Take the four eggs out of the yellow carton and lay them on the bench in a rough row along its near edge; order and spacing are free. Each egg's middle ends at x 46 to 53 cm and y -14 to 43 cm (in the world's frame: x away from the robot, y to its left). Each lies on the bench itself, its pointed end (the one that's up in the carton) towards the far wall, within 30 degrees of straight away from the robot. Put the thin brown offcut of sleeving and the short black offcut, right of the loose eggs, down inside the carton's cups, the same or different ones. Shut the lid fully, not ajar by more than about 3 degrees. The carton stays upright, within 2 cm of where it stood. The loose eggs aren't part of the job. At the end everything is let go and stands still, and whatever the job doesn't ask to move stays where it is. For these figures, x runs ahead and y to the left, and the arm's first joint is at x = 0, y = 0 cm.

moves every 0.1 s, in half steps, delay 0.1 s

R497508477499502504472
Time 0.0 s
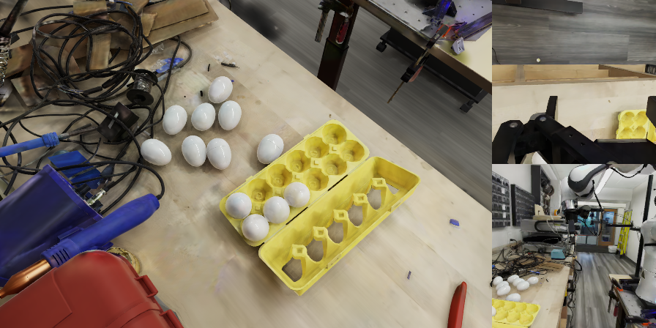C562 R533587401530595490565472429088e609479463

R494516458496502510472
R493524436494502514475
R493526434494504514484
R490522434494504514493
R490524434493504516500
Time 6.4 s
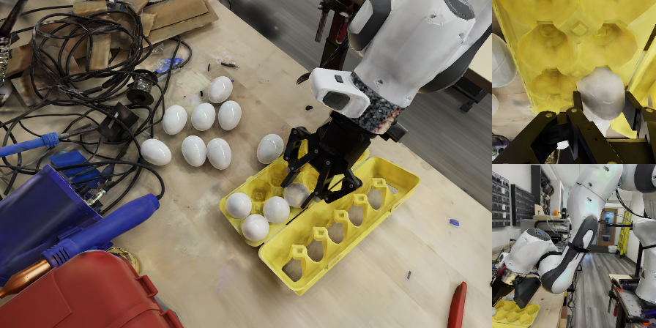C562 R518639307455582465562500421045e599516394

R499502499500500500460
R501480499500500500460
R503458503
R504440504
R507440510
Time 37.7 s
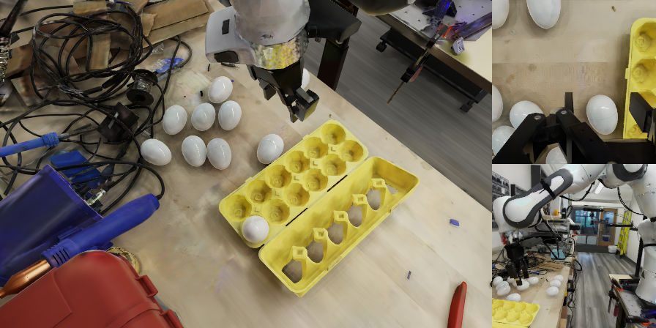C562 R515625342514598513565501424060e577505413

R483494441483502523500
R487496451485500518500
R490498453485502518500
R478498445480502523500
R487502451485502518500
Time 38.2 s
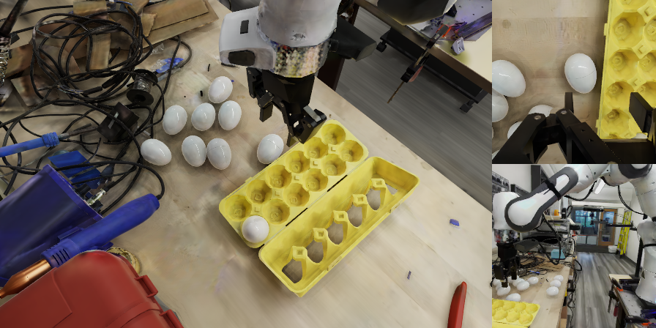C562 R511624328496600498564501423060e581504412

R493508451486502517500
R477506441483502523500
R481506448485502521500
R488514449486502520500
R478506445482502521500
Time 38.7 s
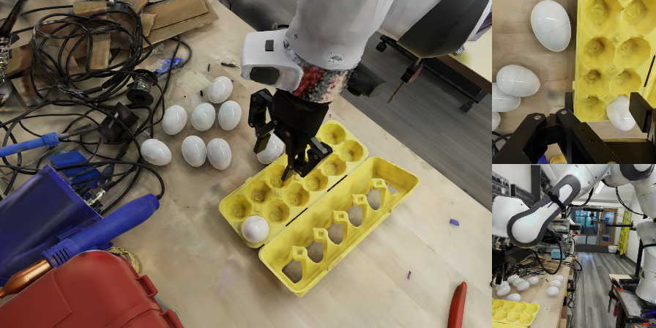C562 R508625314478596483564501423060e584507407

R483508449483502520500
R487514456487502516500
R484506462489502514500
R486504463489502514500
R490508470492502511500
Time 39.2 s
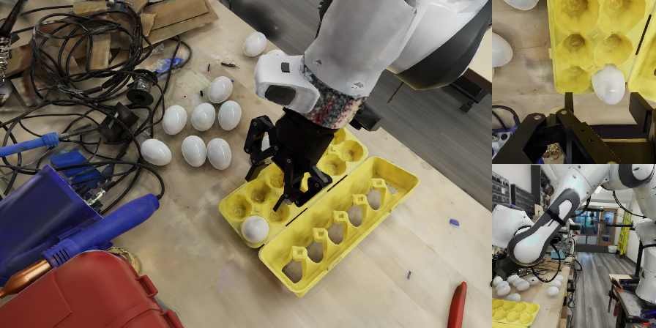C562 R504627302464589471563500422060e586513401

R491504477494502509500
R490500484496500507500
R491500486494500506500
R494504486494502506500
R494504486494502506500
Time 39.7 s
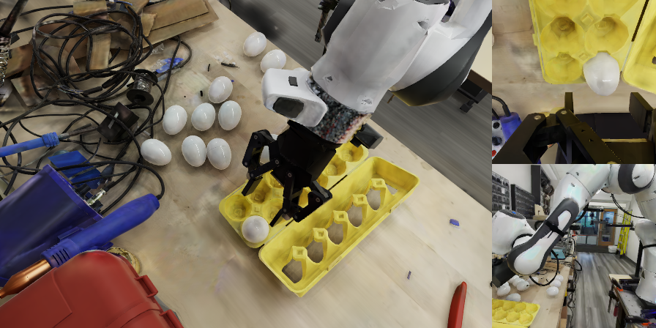C562 R502628296458584466563500422060e588518396

R494502486497502506500
R493502487496500504500
R493500493
hold
hold
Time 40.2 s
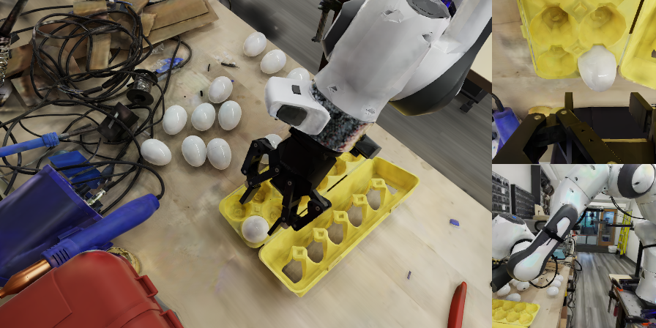C562 R501629294455582464563500422060e588521394

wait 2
R497516497
R494532494
R493542490
R491536489
R496522493
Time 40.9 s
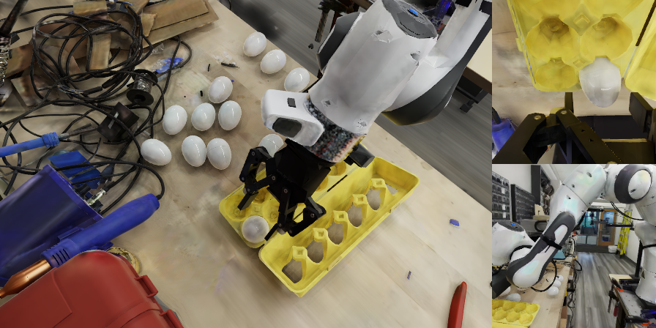C562 R500635293455582464563500422060e587525393

R497516494
R497512497
R496512496
R497508497
R499506496
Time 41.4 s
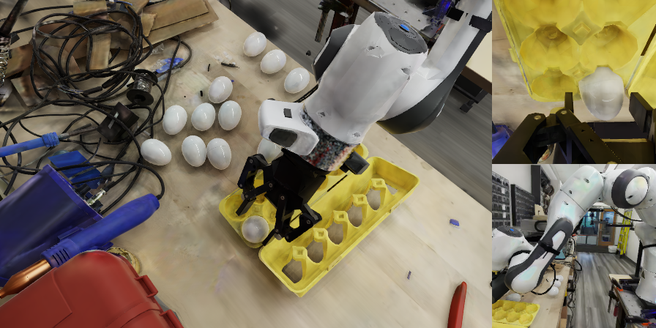C562 R500639292455582464563500422060e586528391

R500504497500500500460
R499504499500500500460
R499502499500500500460
R499502499500500500460
R499502499500500500460
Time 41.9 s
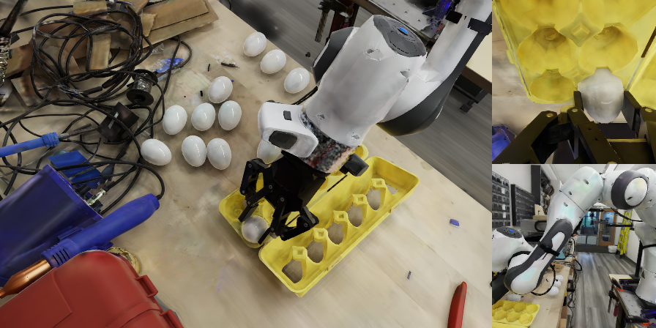C562 R500639292455582464563500422043e586529391

R500502500500500500460
R501478501500500500460
R503456503
R504440504
R506442508
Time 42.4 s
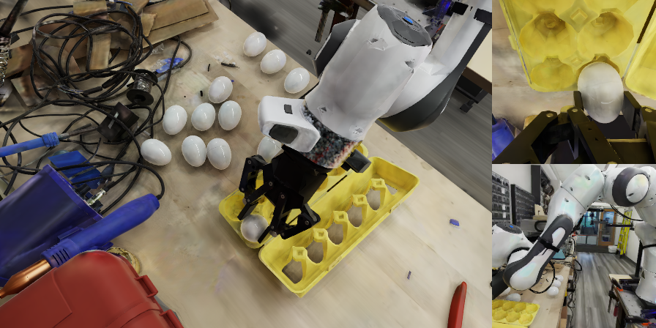C562 R500634291455582463563500422043e587526392

R506472506
R503494506
R500504503
hold
hold
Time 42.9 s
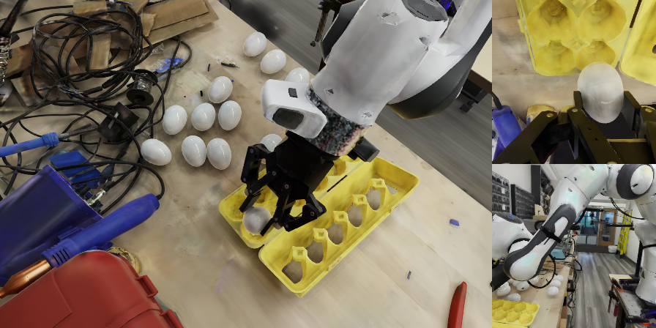C562 R500628292455582464563500422043e588521394

hold
hold
R507498516506502494490
R516496530510502487490
R527490549517502477490
R531488559520500472490
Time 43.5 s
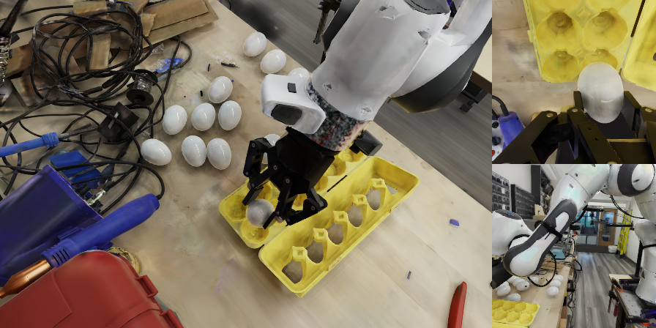C562 R502628296460586469562500421043e587518397

R536490566521500467490
R536490563520500469490
R523496539513500482490
R524496538513502482490
R533500549517502474490
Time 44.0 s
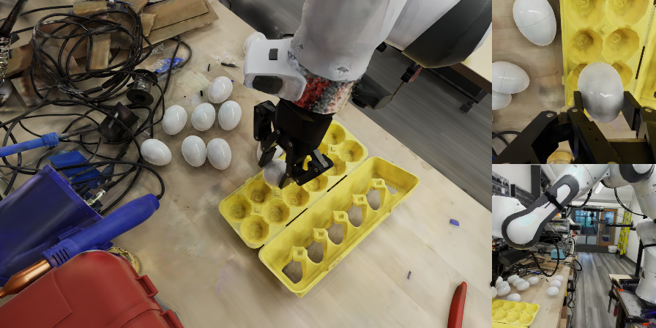C562 R509626311480597484561499420043e584509406

R523494542514500477490
R516486541513500479490
R531504551518502476490
R526502539514500480490
R517494537513500482490
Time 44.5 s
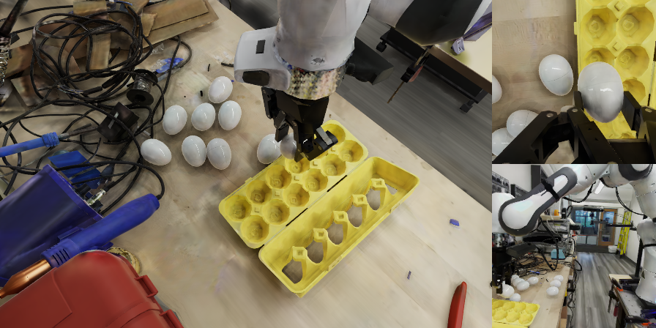C562 R516626324501600500559499419043e582507409

R531504551517502474490
R524504541513502479490
R516504535511500480490
R529510551517500477490
R524508541514500480490
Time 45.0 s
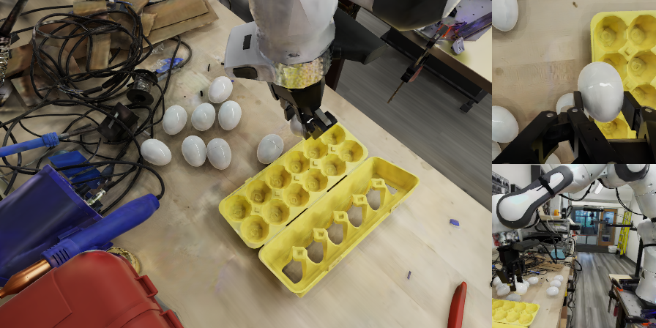C562 R522626336519597513558499419043e579507410

R516510535511502480490
R529516548515502476490
R523518542514500480490
R517518540513500482490
R530516547517502477490
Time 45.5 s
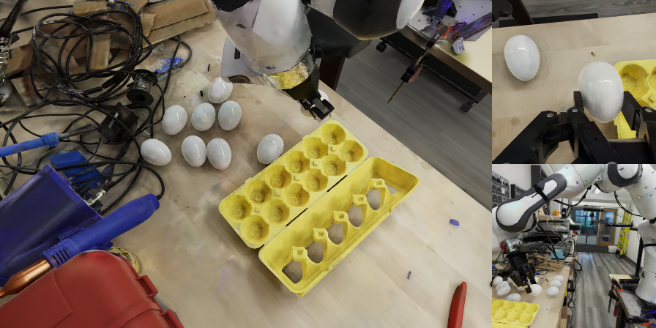C562 R528630348536590525557499418043e574511409

R523518542514502477490
R513528535510502482490
R519526532513502482490
R519526530511500483490
R509528514506500489490
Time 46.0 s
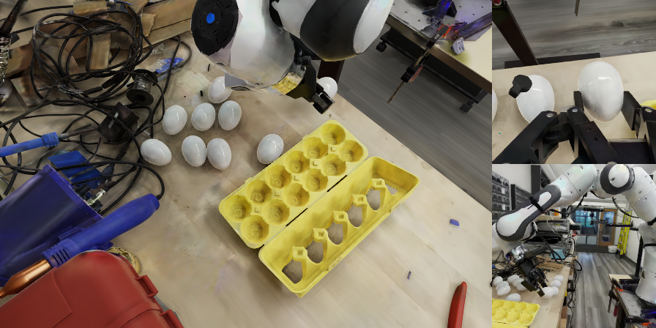C562 R534636359552578535556500417043e570517408

R506522506504500493490
R506522503503500494490
R504518501
R500512500500502497490
R500510500501502499490
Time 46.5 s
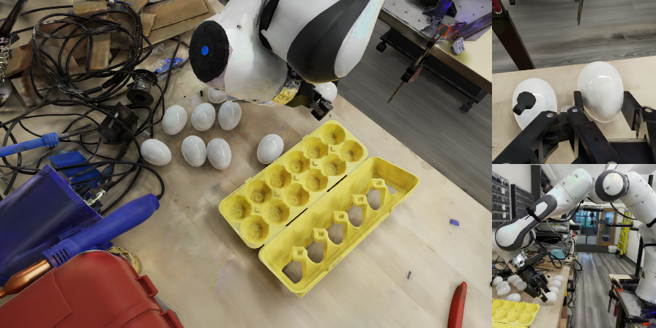C562 R536642362556574538556500417043e567523406

R501514499503500497490
R501512499
R500508497
R500506500
R500508500
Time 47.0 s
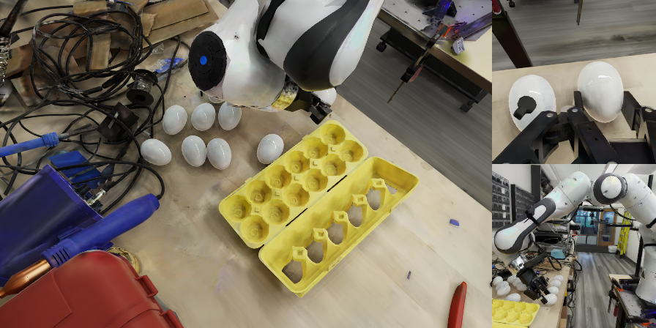C562 R536644362557573539556500417043e566526405

R500510500500500497490
R499506499500500497514
R499504499500500500511
R499504499500500500511
R500502500500500500505
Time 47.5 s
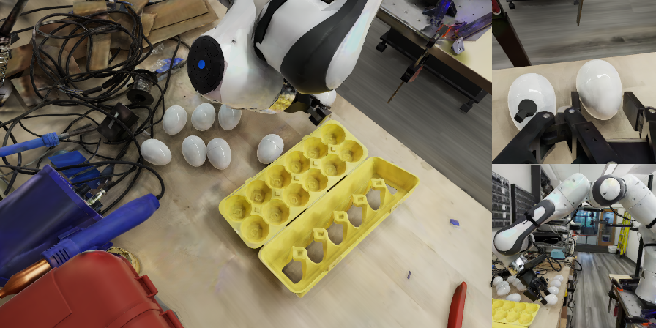C562 R536645362558572539556500417051e565527405

hold
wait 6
R497480497499498501500
R494458494497496503500
R483428494493490504464
R475416500489486506464
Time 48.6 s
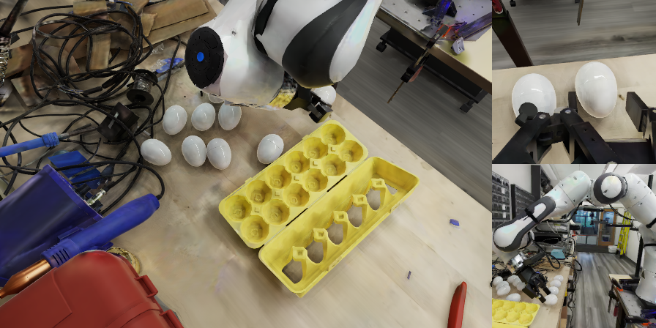C562 R534640361556573539557499418052e566524406

R455446517484480510466
R442478533480474511476
R461506526487484507485
R463506523487484507495
R449500523483478509500
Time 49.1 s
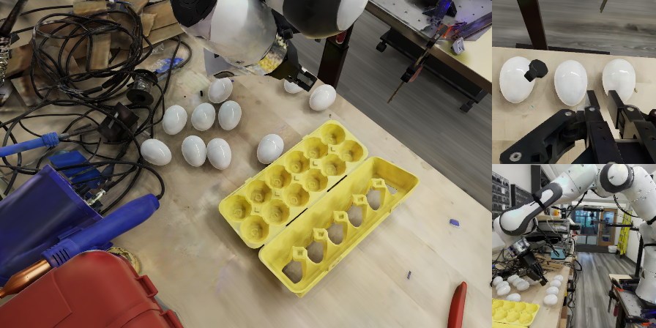C562 R523631365544582537570494429017e569514411

R458498523487484510500
R461498528487484507500
R449502526483476511500
R461502523486484509500
R459498530486486506500
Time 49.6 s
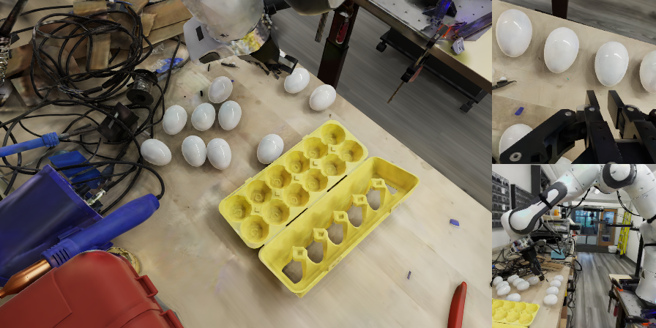C562 R511631370531590532582492444017e569510415

R449500523483478509500
R458500520487484510500
R462498527487484507500
R451498524484476510500
R458500523486484509500
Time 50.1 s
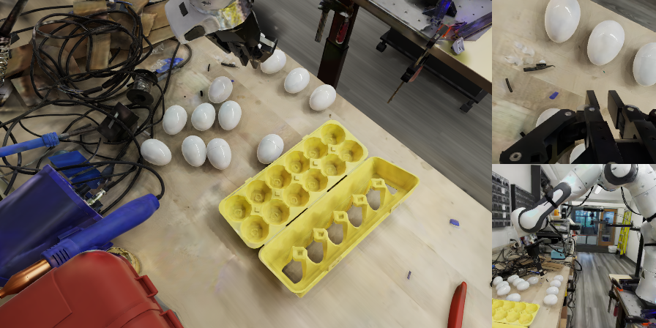C562 R499630375520595524591491459017e569506421

R461500528486484509500
R452500520482476510500
R461500520486484509500
R461502528487486507500
R455500517483478509500
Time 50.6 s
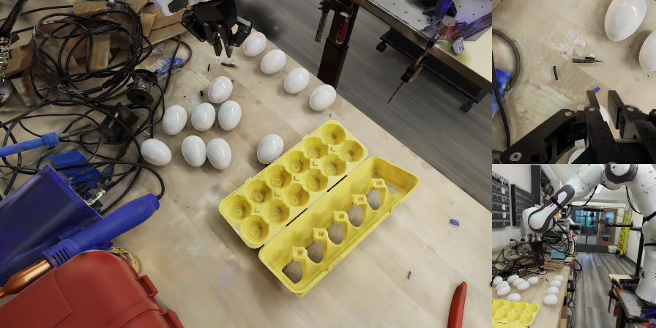C562 R487630382510598514597494475017e567503426

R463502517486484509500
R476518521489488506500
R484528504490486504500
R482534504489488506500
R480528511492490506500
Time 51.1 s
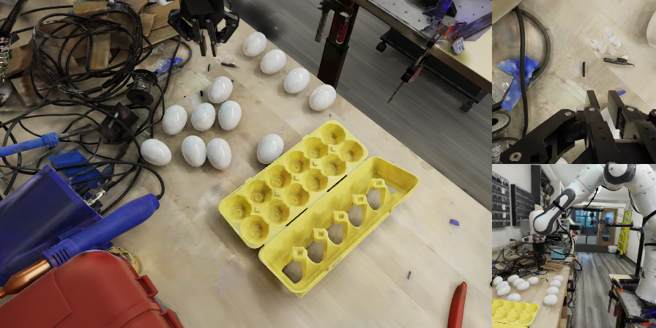C562 R479634385503600505599498489017e565503430

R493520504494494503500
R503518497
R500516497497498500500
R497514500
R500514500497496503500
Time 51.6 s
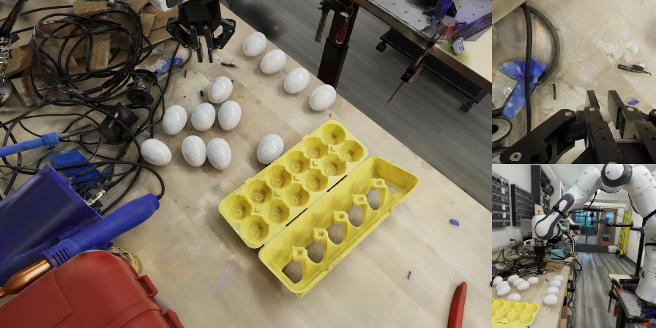C562 R477639386501600501600499493017e562505430

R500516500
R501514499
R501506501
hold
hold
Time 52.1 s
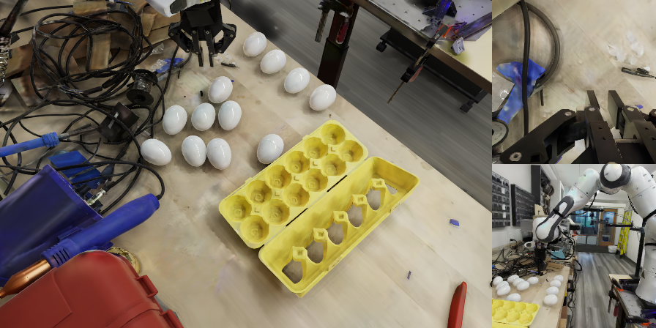C562 R477642386500600500600500495017e561506430

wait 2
R496500499500492500505
R490500499500484500505
R482500496500476500500
R479502496500468500500
R476502493500466500500
R476502493500464500500
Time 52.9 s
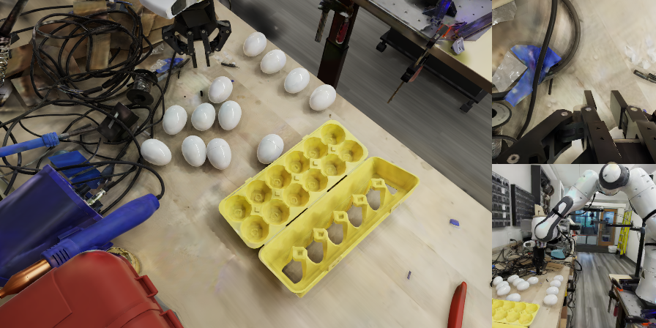C562 R474642385499600500599501516023e559508431

R475500494501464499500
R475500494501464499500
R475500494500464500500
R479502493500468500500
R486502497500480500500
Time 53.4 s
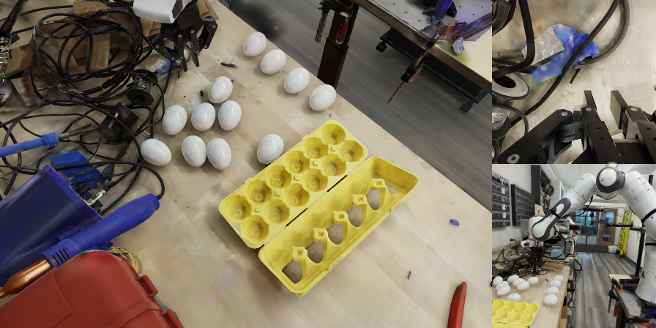C562 R468642384499600500588501547023e555511432

R489502497501482499500
R489502497501480499500
R484502496500478500500
R487502499500486500500
R492502500500488500500
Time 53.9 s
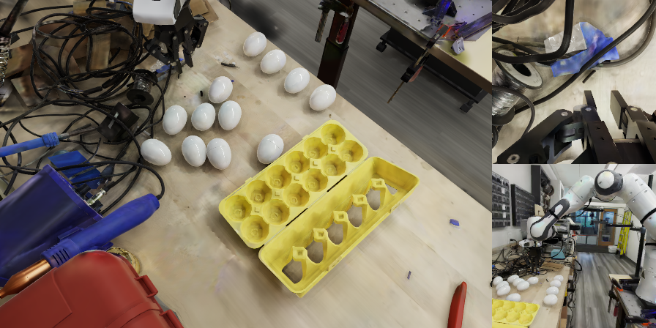C562 R465642383500600499578501562023e553514433

R491500497501484499500
R491500497500490500500
R494502500
hold
hold
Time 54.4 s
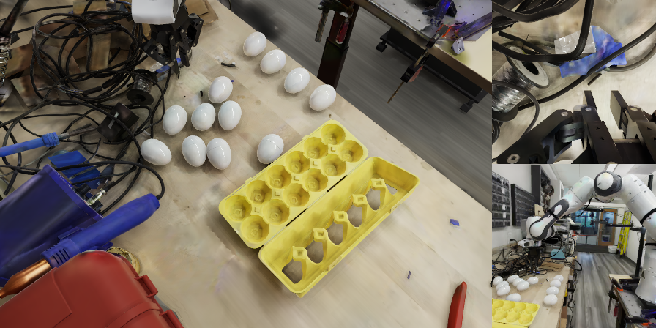C562 R463642383500600499573501568023e552515433

hold
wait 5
R497516500
R494532503
R496536501
R496528501
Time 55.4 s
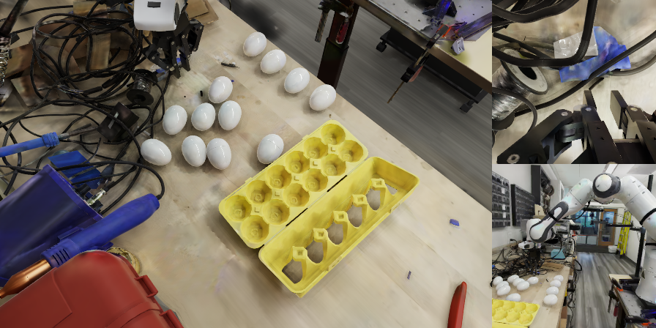C562 R463646383500600499573500568023e551517433

R499512499
R500510500
R500510500
R500506500
R500500500
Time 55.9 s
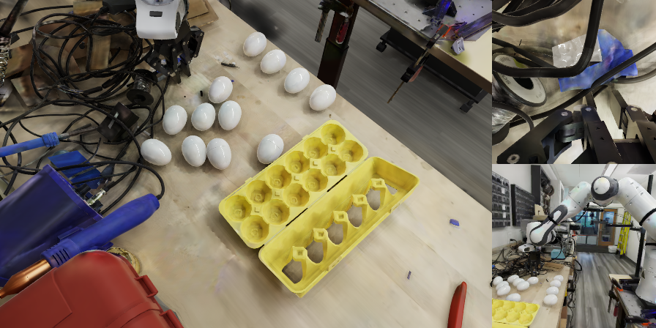C562 R463649383500600499573501568023e549519432

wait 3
R500502500500500500477
R500502500500500500477
R500504500500500500480
R500504500500500500489
hold
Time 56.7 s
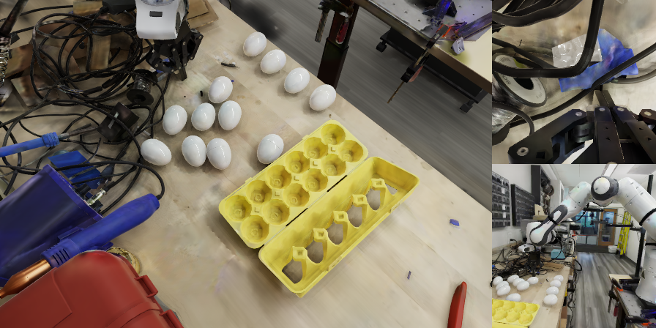C562 R463649383500600499573501568002e550519432

hold
R506490494
R511478489
R514456486
R514440491
R511446497
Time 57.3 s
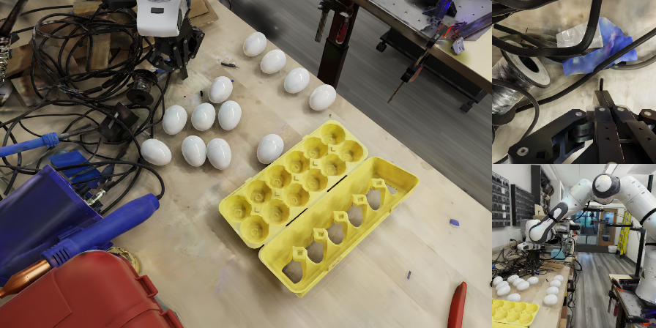C562 R464644381499600499573501568002e551517432

R510458496
R507482499
R506492500
R504498501
R503496500
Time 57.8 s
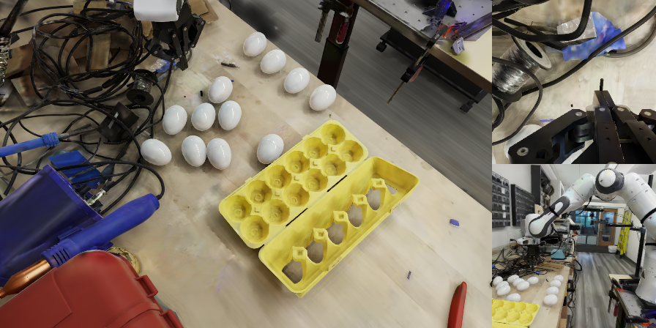C562 R465638380499600500573501568002e554512433

R500494500
R500494500
hold
hold
hold
hold
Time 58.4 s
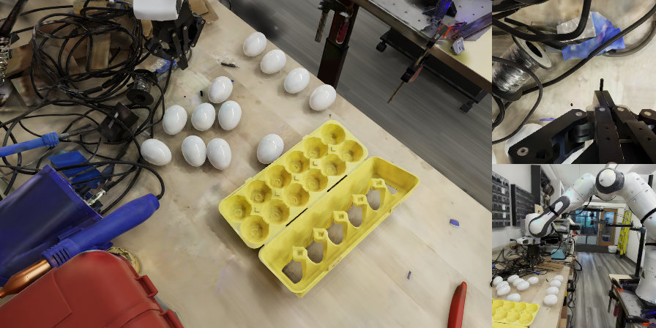C562 R465637380500600500573501568002e555512433

R513484493500502500498
R525468483500504500498
R545468469500516500498
R556480460500526500498
R545498469500520500498
R541500470501522501498
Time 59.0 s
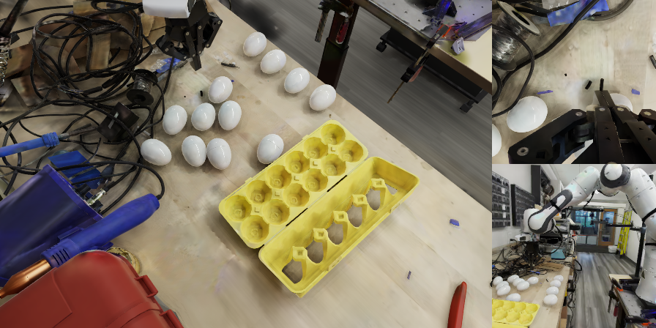C562 R475632373500600499581500559002e560507431

R544498467500528500498
R545498466501522501498
R546500464500524503498
R545500469501530501498
R542500469500522500498
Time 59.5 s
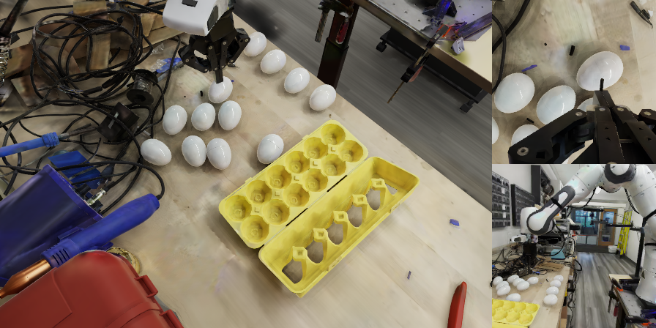C562 R486631365500600500592500539002e565504428

R545498466500522500498
R546498467499528501498
R544500470500524503498
R546500464501524501498
R545500466501528501498
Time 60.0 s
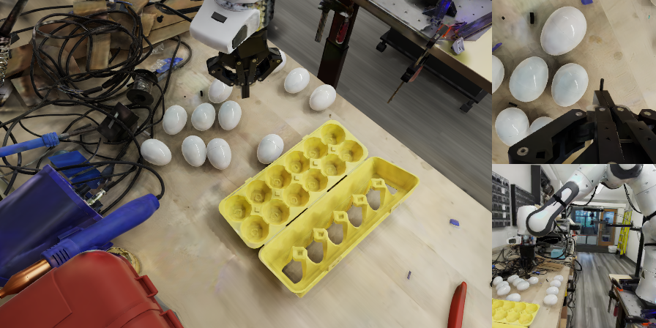C562 R498631355500600499598500518002e571501424

R541500467500522500498
R545498466500524500498
R545498466500530500498
R542500469501522501498
R548500466501522501498
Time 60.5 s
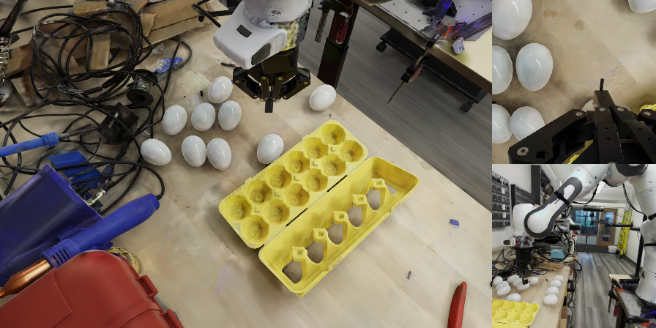C562 R510631346501600500600499494002e576500421

R544500467500528503498
R541500470499524501498
R546500464499524501498
R545500466500528500498
R541500467501522501498
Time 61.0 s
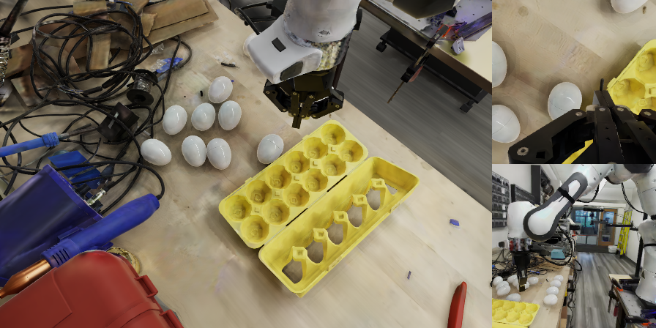C562 R522631338500600499596500471002e581500417

R537516472501518501498
R523530480501518501498
R520536480500514500498
R510532484499506501498
R500524494
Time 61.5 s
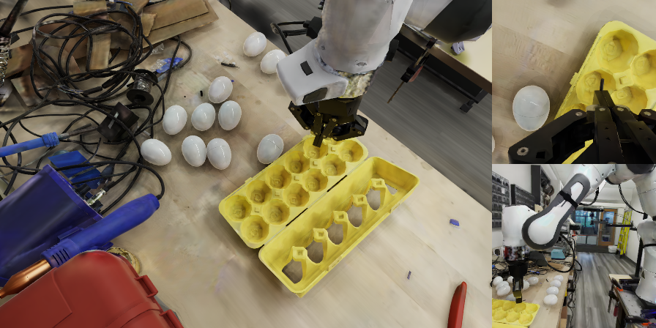C562 R531637331500600500590500457002e583502412

R496524499
R500518497
R500514497
R499512499
R497516497
